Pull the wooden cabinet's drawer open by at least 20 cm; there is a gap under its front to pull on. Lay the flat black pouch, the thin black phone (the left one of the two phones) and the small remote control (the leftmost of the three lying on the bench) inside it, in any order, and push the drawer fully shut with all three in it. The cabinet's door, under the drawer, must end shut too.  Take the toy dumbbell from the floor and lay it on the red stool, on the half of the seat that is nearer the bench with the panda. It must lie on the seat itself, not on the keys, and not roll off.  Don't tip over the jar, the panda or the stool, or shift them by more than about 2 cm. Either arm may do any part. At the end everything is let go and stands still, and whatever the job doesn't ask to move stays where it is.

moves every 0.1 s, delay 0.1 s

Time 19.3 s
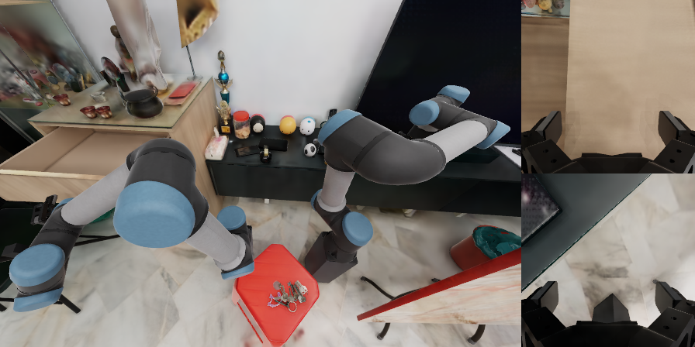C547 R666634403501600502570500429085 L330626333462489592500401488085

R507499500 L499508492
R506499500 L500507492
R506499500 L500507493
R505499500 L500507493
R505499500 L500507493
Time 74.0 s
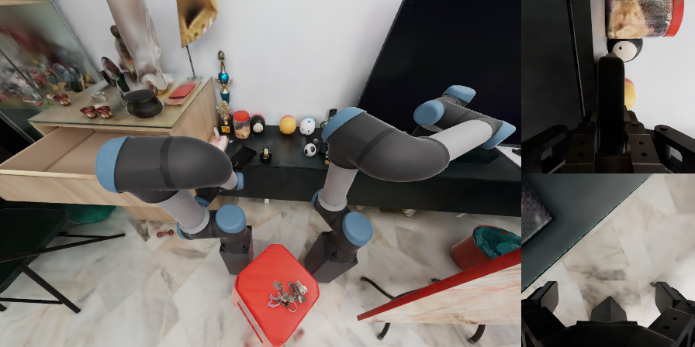C547 R670634403502600502570500429085 L464671426547503588501400502015

L500474501
L500474501
L500476500
L500482500
L500488500
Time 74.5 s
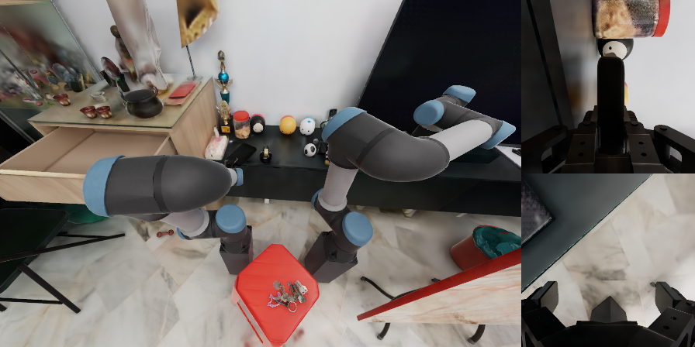C547 R670634403502600502570500429085 L464664426547503588501400502015

L500493500
L500496501
L500497501
L500498501
hold
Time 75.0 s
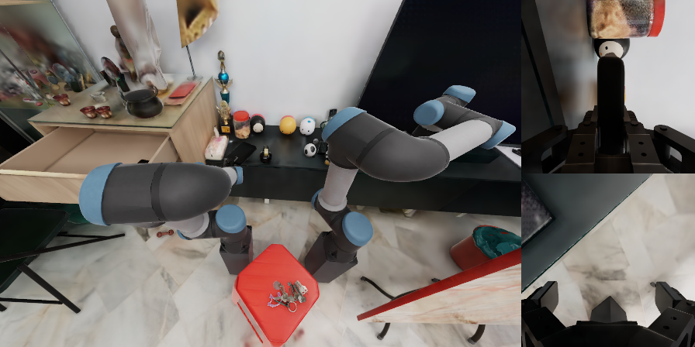C547 R670634403502600502570500429085 L464662426547503588501400502015

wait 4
L500496502500500499490
L500485507499501496490
L500467515497501491490
L500445523495501485490
L499421527493502479490
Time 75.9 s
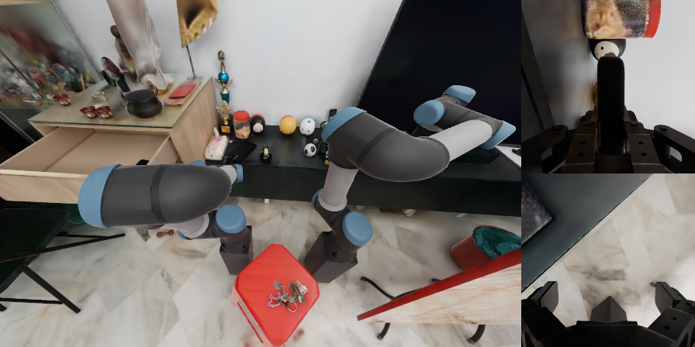C547 R670634403502600502570500429085 L464659428548501588498400503015

L499396527491503474490
L500374520489503470490
L500397512491503476490
L501384501489503474490
L503374488488504472490
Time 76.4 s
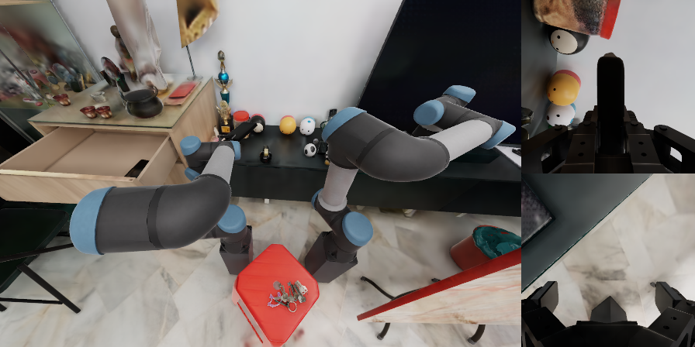C547 R670634403502600502570500429085 L464629436550497587473404512015

L502398487491503477490
L504386474490504475490
L505380460489505474490
L505405464491504479490
L506400452490504478490
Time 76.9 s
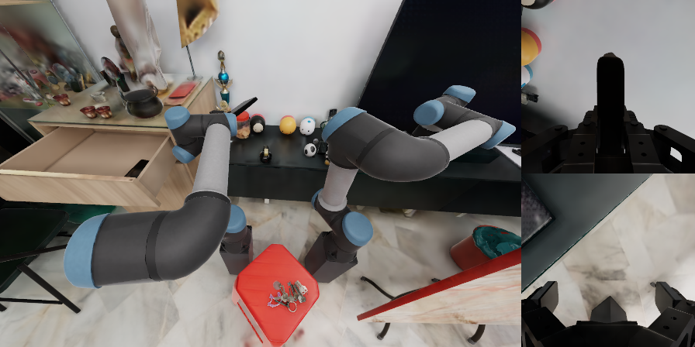C547 R670634403502600502570500429085 L465595431552493585451416523015

L507403444490504478490
L508406439490504479490
L508417440491504481490
L507436450493503485490
L505459465495502490490
